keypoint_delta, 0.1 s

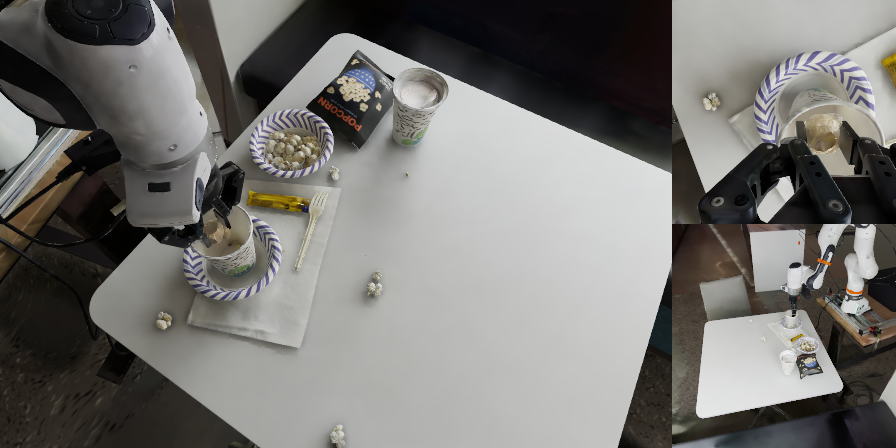R -167 543 268, -1 100 -2, 66 2 75, 33. Camera 653, 1 89 46, 100 -1 0

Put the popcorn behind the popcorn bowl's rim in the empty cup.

R510513499498502500504500506
